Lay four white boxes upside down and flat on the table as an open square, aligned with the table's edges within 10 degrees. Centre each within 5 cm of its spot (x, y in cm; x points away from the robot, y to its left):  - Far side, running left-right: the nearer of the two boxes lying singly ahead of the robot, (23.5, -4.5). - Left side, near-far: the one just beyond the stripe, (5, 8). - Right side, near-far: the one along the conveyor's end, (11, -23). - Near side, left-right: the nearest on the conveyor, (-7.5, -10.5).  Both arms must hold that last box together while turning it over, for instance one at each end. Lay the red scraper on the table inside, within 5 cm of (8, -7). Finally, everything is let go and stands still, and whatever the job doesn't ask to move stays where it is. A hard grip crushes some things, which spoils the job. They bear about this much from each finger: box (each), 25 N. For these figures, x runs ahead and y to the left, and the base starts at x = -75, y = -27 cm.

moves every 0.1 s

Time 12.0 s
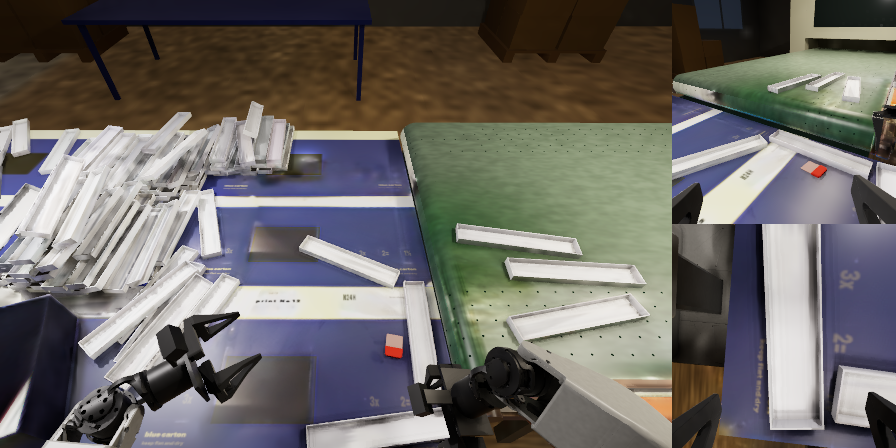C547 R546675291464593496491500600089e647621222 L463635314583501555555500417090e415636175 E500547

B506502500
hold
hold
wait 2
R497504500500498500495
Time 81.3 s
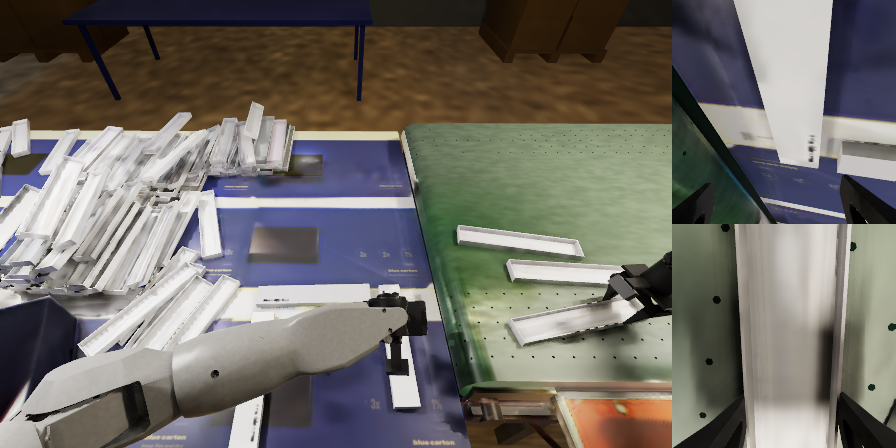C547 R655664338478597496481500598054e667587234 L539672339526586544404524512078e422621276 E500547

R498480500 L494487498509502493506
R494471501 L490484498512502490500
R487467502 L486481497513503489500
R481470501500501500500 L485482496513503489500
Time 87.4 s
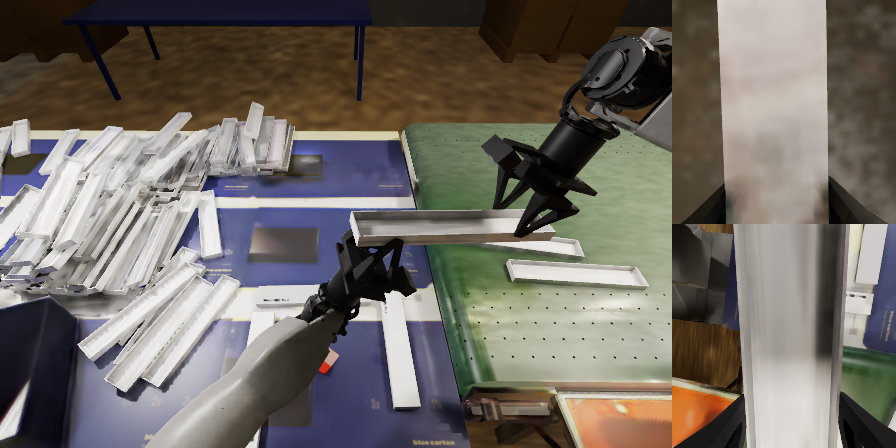C547 R568591335467593485486510598054e660558267 L524585329546413516485510598055e427644240 E500547

R497502498497500503500 L498497500497501502500
R494505495493501506500 L497495499494501506500
R493508495492501508500e501498499 L495495499492501509500
R491511493489501510500e501499498 L492494500490502511500
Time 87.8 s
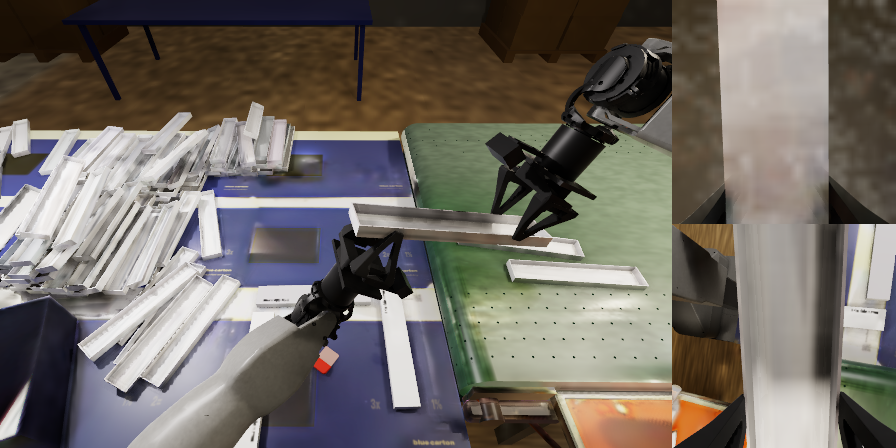C547 R566593333457588477486519597054e661559266 L523582329553418523485518597055e421641239 E500547

R491510493489502510500 L492492499489502512500
R489506491488501512500 L492489498488502512500
R487509491487501513500 L493491498487502514500
R487514490486501512500 L493493500486502514500
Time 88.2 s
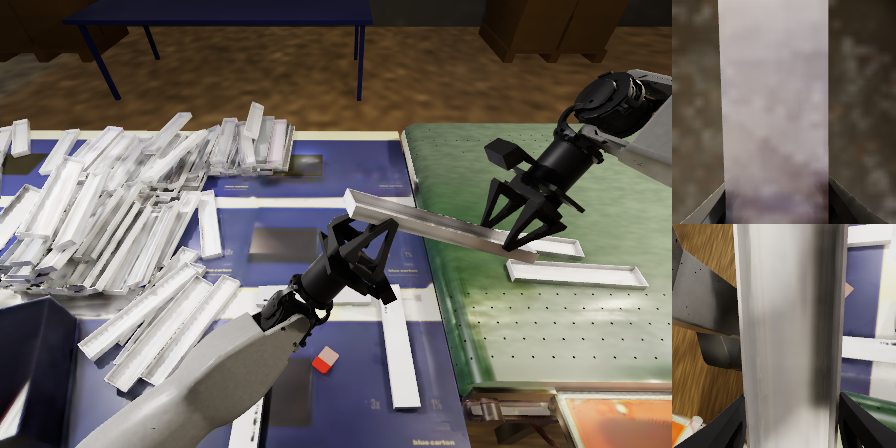C547 R562594330445576466485530594054e661561266 L521578328565431533484530594055e408635238 E500547

R486513489486501512500 L493492500487502514500
R485510489486501513500e498510500 L494492500487502513500
R485510488486501513500e498509500 L495491501487502513500
R486508488486501512500 L495492501486502513500
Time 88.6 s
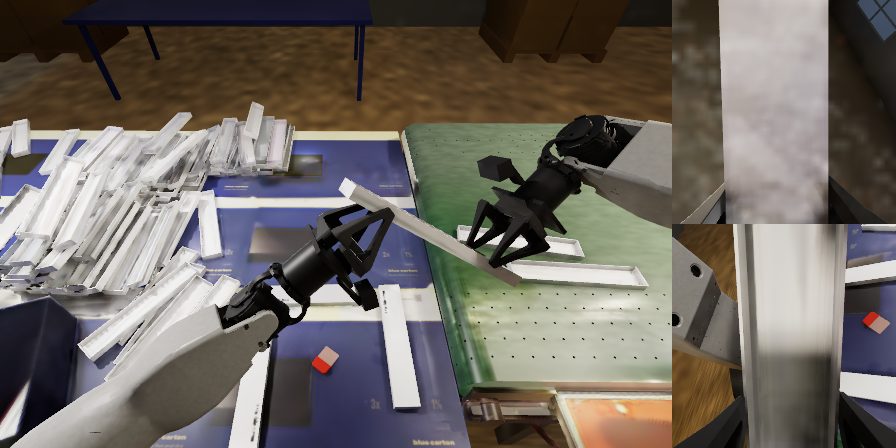C547 R556599325430554453479548585054e660567265 L519575329578455544479547585055e395625239 E500547

R485506489486501512500 L495491500487502513500
R484506488486500513500 L496493502486501514500
R485508487486500512500 L497494502487501513500
R485508486485500512500 L498495502487501512500
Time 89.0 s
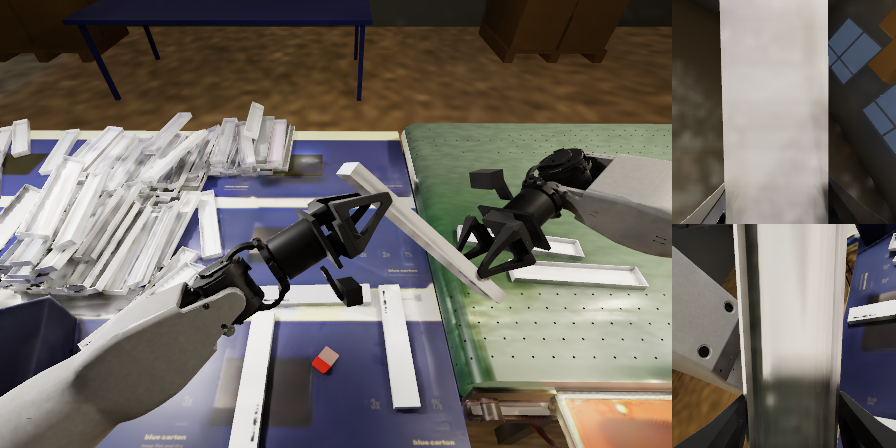C547 R550600320422531445471559575054e658573265 L518571330584479550471559575055e388616243 E500547

R484507487485500512500 L498495502486501512500
R483505486485500513500 L498495502486501513500
R483504486486500513500 L498495502487501513500
R484504486486500512500 L498496502487501512500e500487520
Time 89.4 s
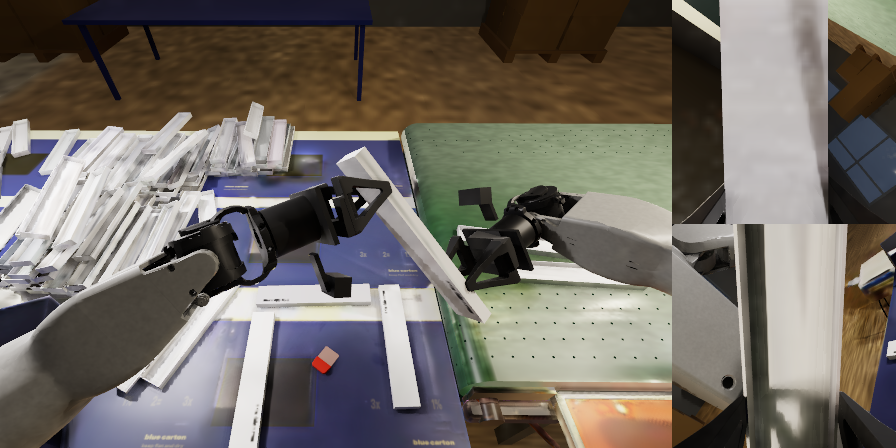C547 R544602315419505442460567562054e656580265 L517570331586505551460567562055e386609250 E500547

R484503486486499512500 L498496502487500512500e502489522
R485502486485499512500 L499498502486500512500
R486501486485499512500 L500499503486500512500
R486501486485499512500 L500499503486500512500
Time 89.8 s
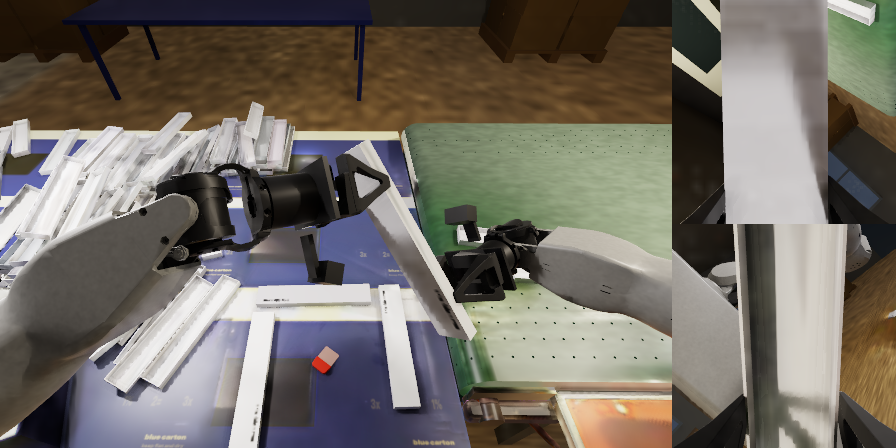C547 R538602310421479443448571547054e653588264 L516570333583530548448571547055e387604260 E500547

R485501486485499512500 L499499503487500512500
R486500486485499512500 L499500503487500512500
R486499486485498512500 L499501503486499512500
R486499486485498512500 L499501502486499512500
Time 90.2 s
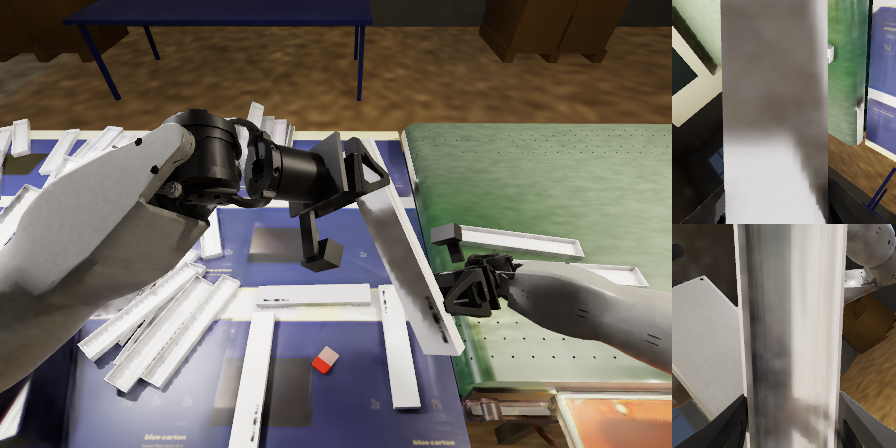C547 R533600305427455448435570531054e650595263 L516571334575552540435569531055e390597271 E500547

R487498486485498512500 L499501502487499511500
R487497487485498512500 L498502503487498511500
R488497487485498512500 L498503502486498511500
R488496487484498513500e486529488 L498504502486498512500
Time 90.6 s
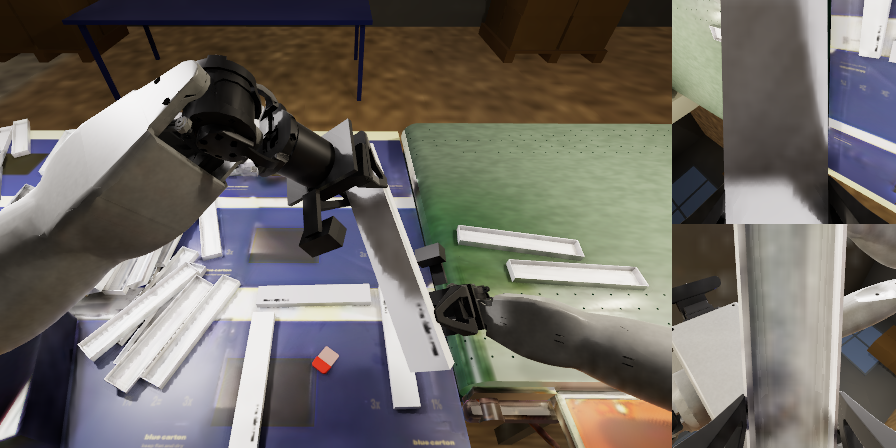C547 R528599300437435458424563516054e645603262 L515574334564571529424563515055e394590280 E500547

R488495488484498513500e485530487 L498505501486498512500
R489496488484497513500 L497506501486497511500
R490496488484497513500 L497507500486497511500
R491494489485496512500 L497506500486497511500
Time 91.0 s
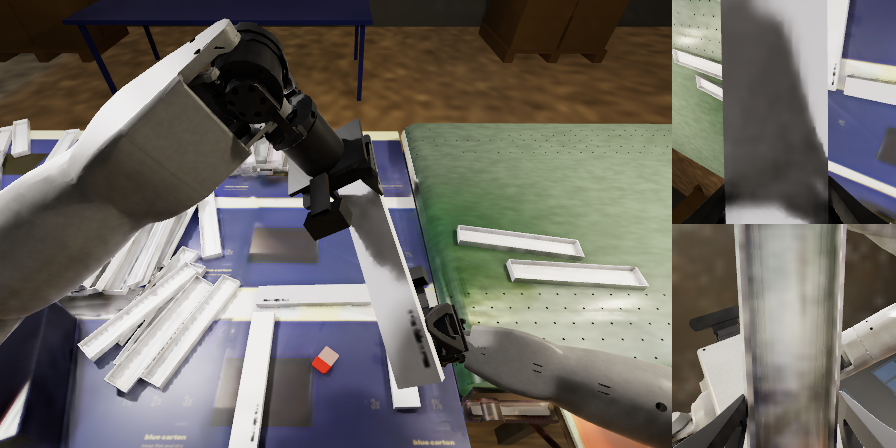C547 R524597296451417472414551500054e640614257 L513578334550585514414551500055e399584288 E500547

R492494489484496512500e484528482 L497506500485497511500e505469517
R492493489485496513500e482530479 L497506499486497511500e502464516
R492492489484496514500e481530478 L494506498485496512500e502465515
R493496491489497509500 L496502498490498508500
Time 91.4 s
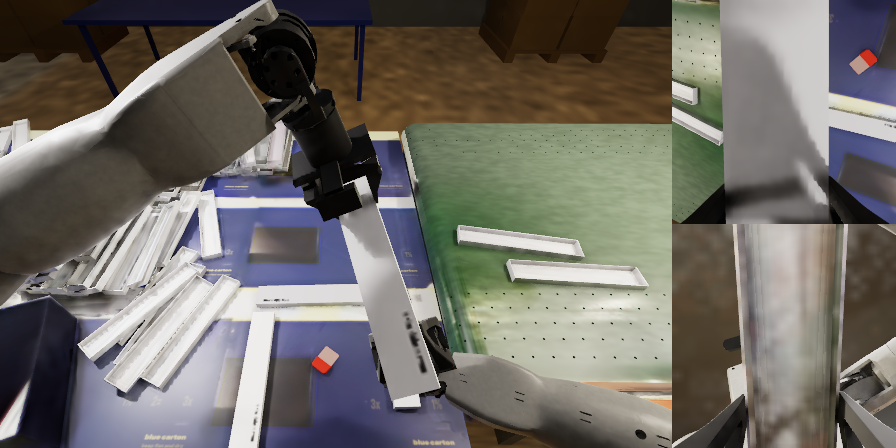C547 R521594292466407488407535487054e634623252 L511582334535594498407535488055e401574294 E500547

R496497494491498507500 L497501499492498506500
R497495495491498507500 L498502499492498506500e501476507
R497496495491497508500e487519481 L500502499492498505500e499471507
R497497494492498508500e486521477 L496502498492498506500e499472506
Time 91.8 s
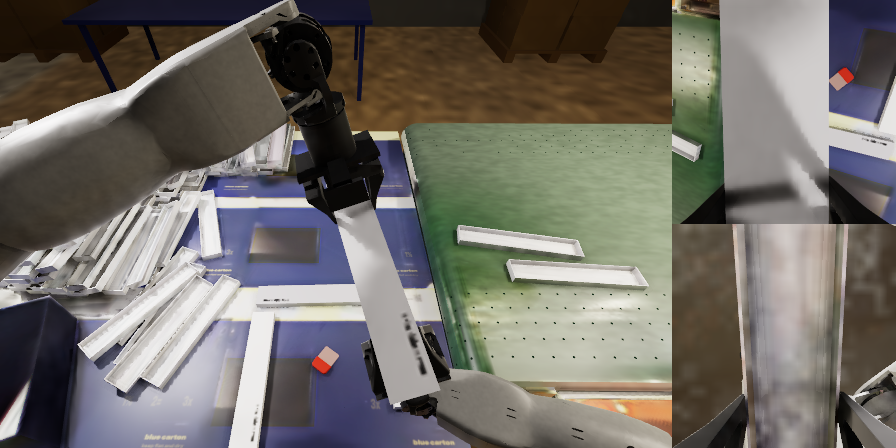C547 R520592291474403497405526482054e630627248 L510584334527596489405525482055e402567296 E500547

R496497494490497508500 L495500497492497506500
R497498494491497506500 L497502497493498505500
R499498496494498505500 L499502499495498504500e500479504
R499498497495499505500e489514481 L501502499495499503500e499473504
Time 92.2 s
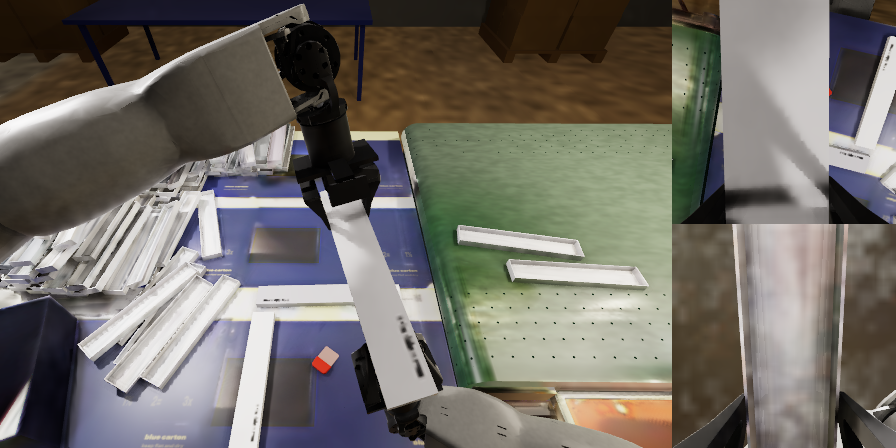C547 R519591290482402506404517477054e626632243 L508586333521596480404516477055e403562298 E500547

R499498497497499503500e489514480 L500497500498499502500
R498499497498500502500 L499495499
R499502498 Le497487499
R500502499 Le497487499
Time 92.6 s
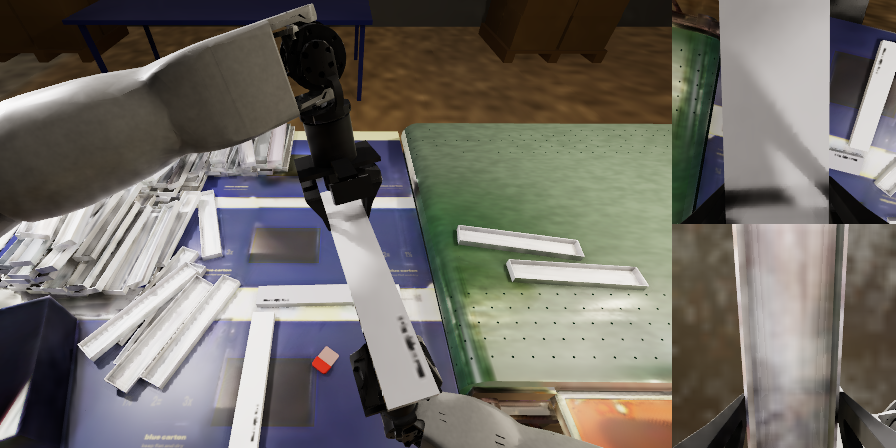C547 R518591289484402508404514477054e624635239 L508587333518596479404513477055e402556298 E500547

L502496500
L501495500
hold
hold
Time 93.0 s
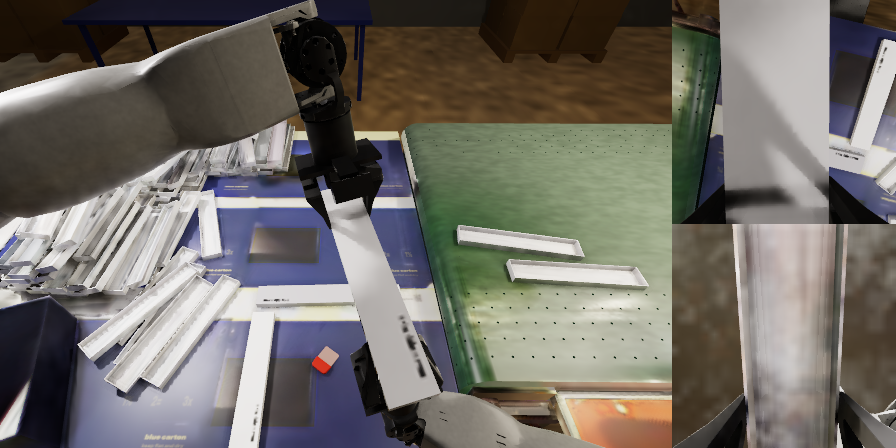C547 R519590289484402507404514477054e624635239 L509585333519596480404514477055e402554298 E500547

hold
R500500500500500500528
R500500500500500500529
R500500499500500500518
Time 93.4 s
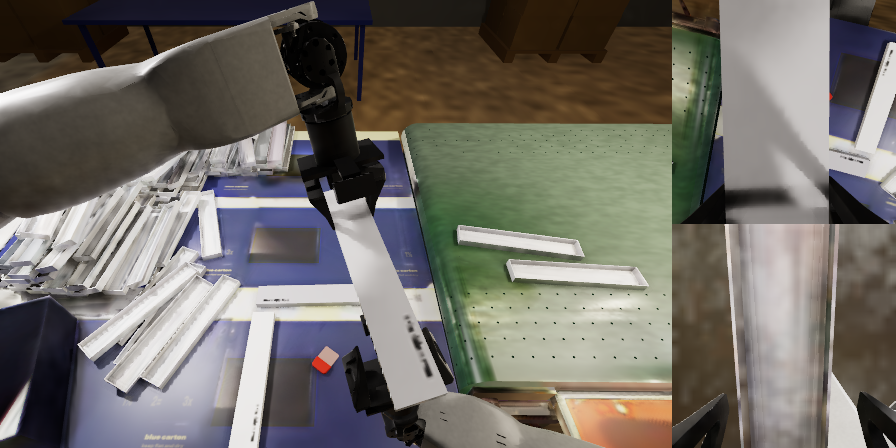C547 R519590289484402507404514477080e624635239 L510586332521596479404516477055e402554298 E500547

L498500501
hold
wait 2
R500501500 L500497500
R500502500 L500495500
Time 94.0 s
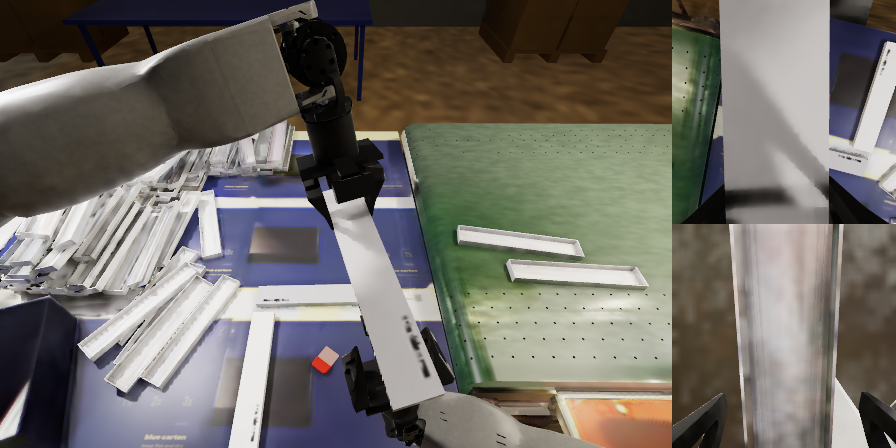C547 R519590289484402507404514477081e624635238 L509585332520596479404515477055e402553298 E500547

R501504500 L500490500e498477499
R502507500500501499500e498504490 L500486500e497469499
R505507501502505496500e502503486 L500483502e498469498
R507508501504509494500 L500482504
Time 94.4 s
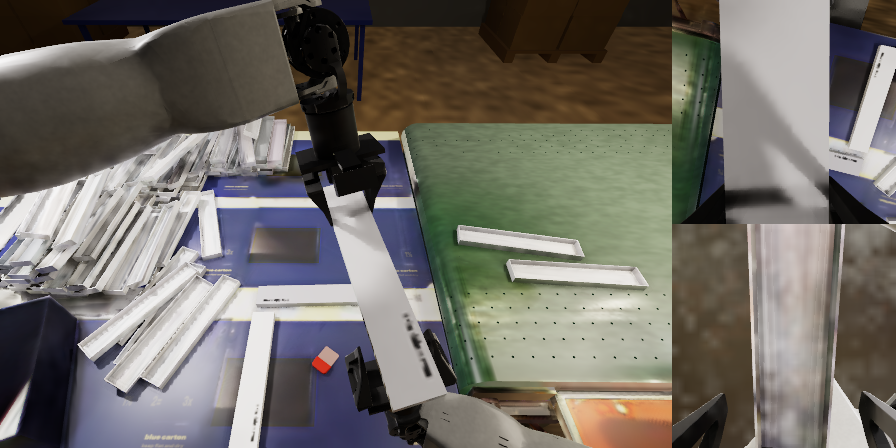C547 R520592289483402506403516481081e625636236 L509581332519596479404514477055e401545298 E500547

R510506502506512491500 L500491502
R513505506507515489500 Le498483498
R516504507508516489500e517492486 L499503499e498482497
R514504504508515489500e515493483 L499497501
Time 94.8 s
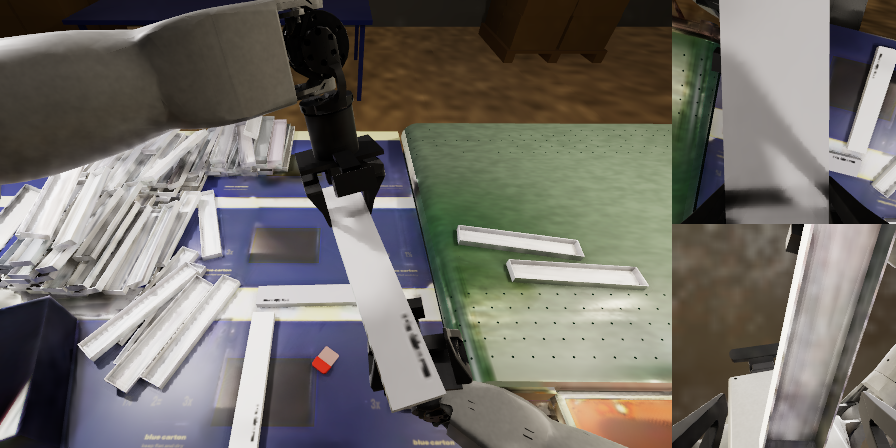C547 R525593293469405500405531505081e631632233 L509582332518596478404513477055e401540297 E500547

R514506502507515490500 L501490502
R512506501507515490500 L501496501
R513504504507515489500 L499503499e499492498
R515502506508516489500 L498506499499499500500e498492498
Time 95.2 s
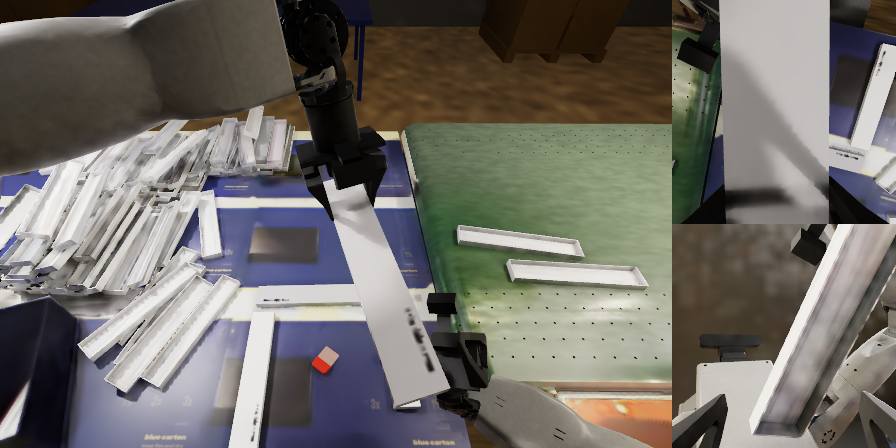C547 R529595294456410499414542529081e637628228 L509582332519596478404514477055e401539297 E500547

R515503504508515489500 L497509496499496500500
R514504503507515489500 L497512493499493499500
R514504503507515489500e517486485 L494524488499490500500
R514504504508515489500e517486485 L492532487499489500500
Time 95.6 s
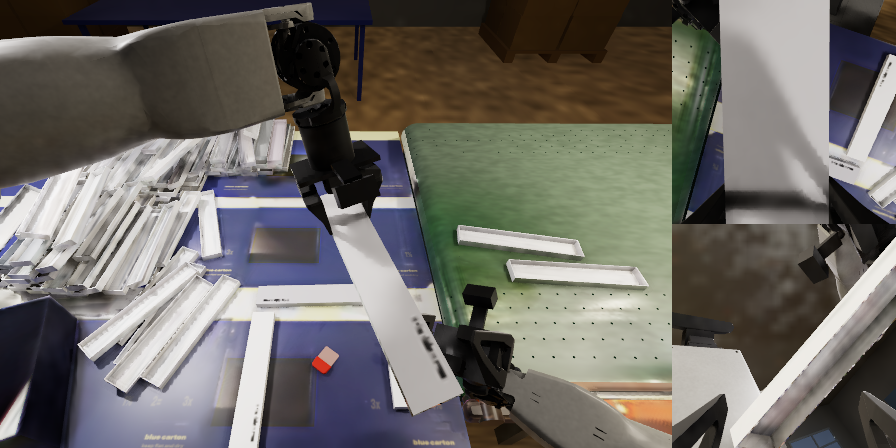C547 R534595296444417500428549549081e645623225 L508585330522596480406515469055e398539295 E500547

R513505503507515490500 L490537484497488500500e484528488
R513505502507515489500 L491535484497488500500e485532488
R514504503508515489500 L492536484497488500500
R515503504508515489500 L492537483497488500500
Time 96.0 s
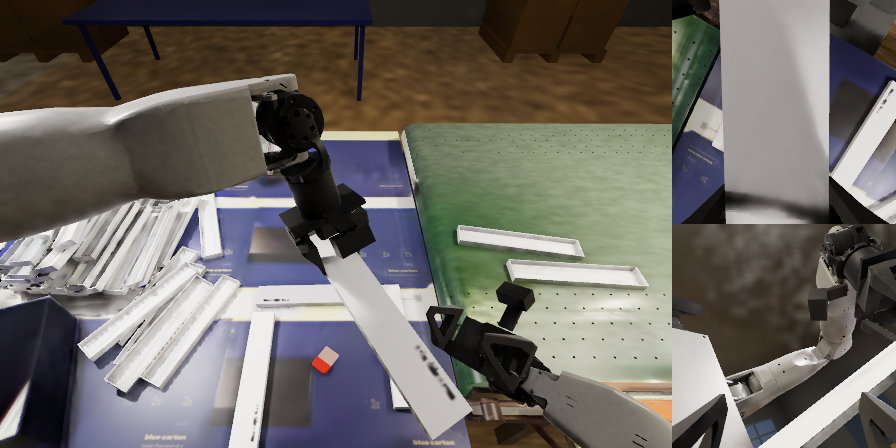C547 R540597299431427506452551571081e652615220 L505601323526595481414513451055e391551290 E500547

R514503504508515489500 L492535484498488500500
R514504503507515489500 L491533485498488500500e487531484
R514504504507515490500 L491534485498488500500e487535482
R514504503508515490500e515480487 L492539482497487500500e487534481
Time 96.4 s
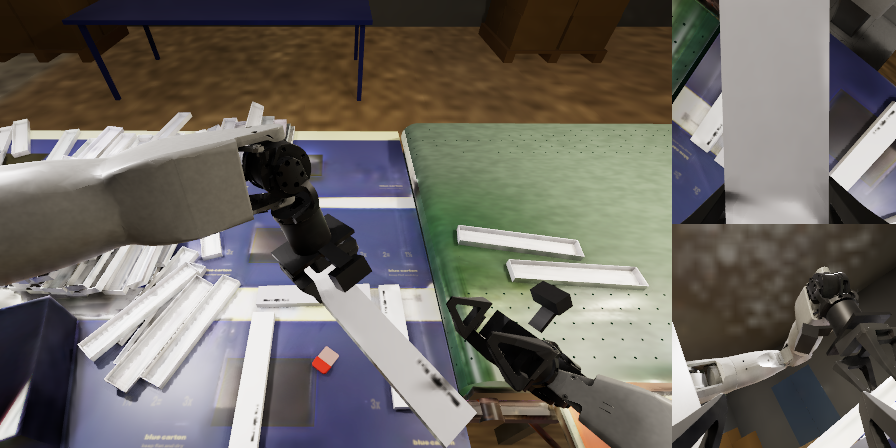C547 R545598301424437515478548585081e659606216 L502612319529594485423513437055e386559284 E500547

R514504503508515489500 L490543479496487500500
R514505503507515489500 L490541479496488500500
R514505503507515489500 L491535484498488500500
R514504503507514489500 L492531486498488500500e490524480
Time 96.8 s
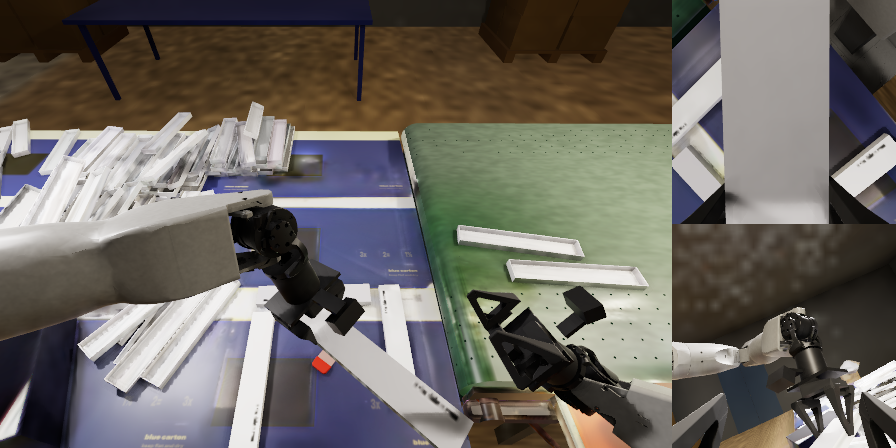C547 R551600304420447527505539592081e665597212 L499628312532594486436510424055e382568276 E500547

R514503503507514489500 L492533485498488500500e491527479
R514503503508515489500 L492539481497487500500e491527477
R514503503508515490500e511475492 L491543477496487500500
R513503502507514490500e509477492 L491539479496488500500
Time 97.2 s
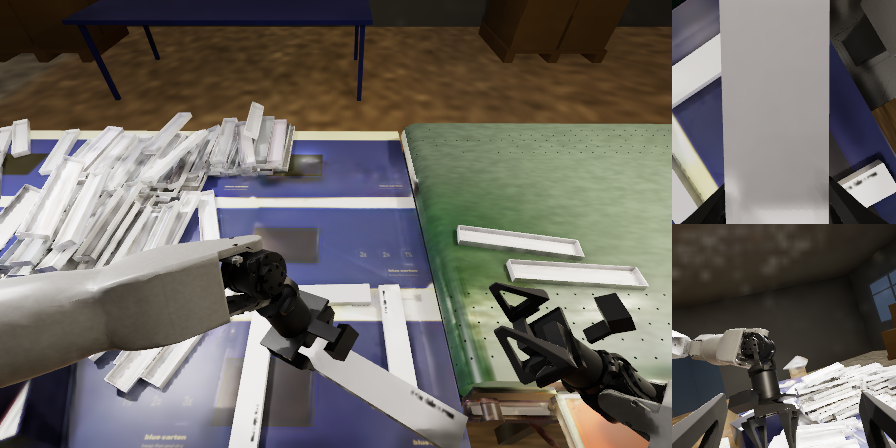C547 R557600307420455540531525592081e670586210 L496642306534593489450508414055e378577268 E500547

R513505502506514490500 L491535483497489500500
R513506501507514490500 L492533484498489500500
R513504502507514489500 L492533483497488500500e494519478
R513502503507514489500 L492534481497488500500e495520477
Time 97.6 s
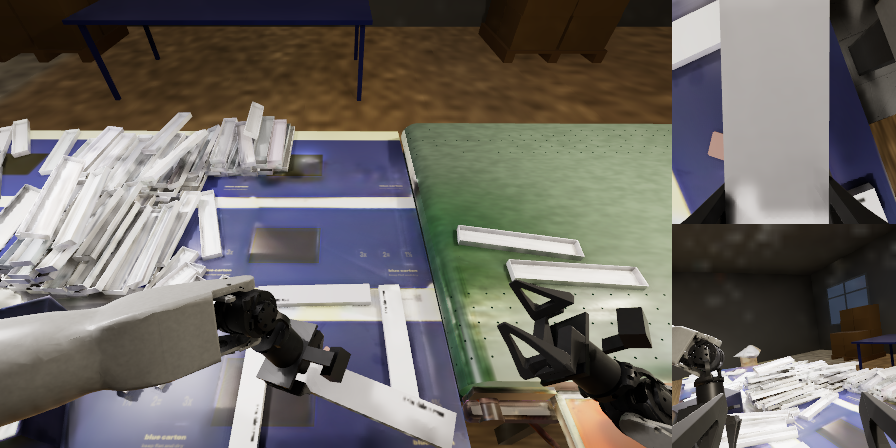C547 R563602309424463554554510584081e673577209 L493654302536593494465507407055e376582261 E500547

R510501501506510492500e504485495 L492538479497487500500
R507502500504507494500e502494493 L491539478496487500500
R504505498502505497500 L491536478495488500500
R501507495 L492535482497489500500
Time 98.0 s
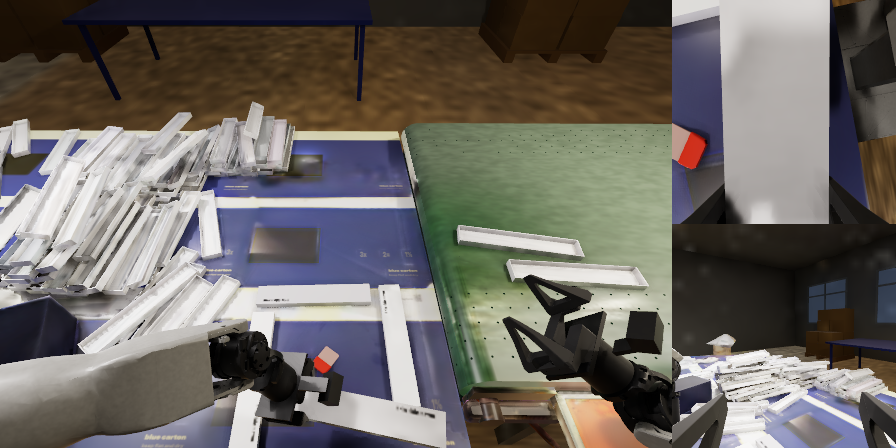C547 R566602310426466558562500579081e674573208 L490668295538593497481504402055e374589253 E500547

R500503497 L492535482497489501500
L492535481497488501500
Re498508492 L493535483497490500500
Re497510489 L494536485497492500500
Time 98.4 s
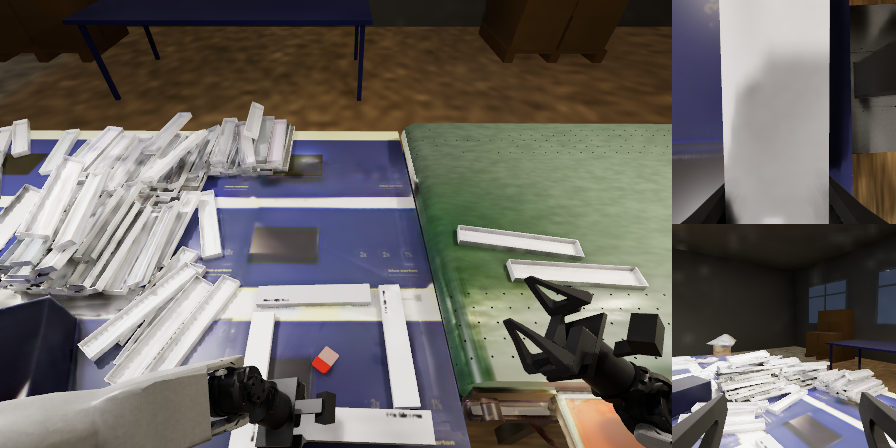C547 R566601311426465558562499578081e674573208 L487681289537593500497501400055e374593247 E500547

R499503497 L496534491498495500500
R499505497 L500531495e507517494
R500498501 L503523497e507515497
R500496502e495515486 L505518497
